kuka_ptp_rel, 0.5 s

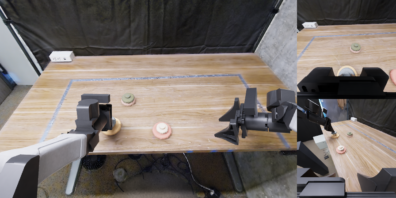R joints -17 87 56 -38 -59 -65, 327 -223 121, 44 76 -48, 87 -50 0, 74. L joints -5 91 41 19 0 0, 413 216 71, 85 -7 -52, -8 -100 -1, 23. Camera 15 49 626, 68 -2 -73, -4 -100 -1

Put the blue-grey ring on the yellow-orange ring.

L: PTP_REL {A1 -0.05, A2 0.62, A3 0.30, A4 -0.14, A5 -0.20, A6 0.04}
L: GRIP(0.0)
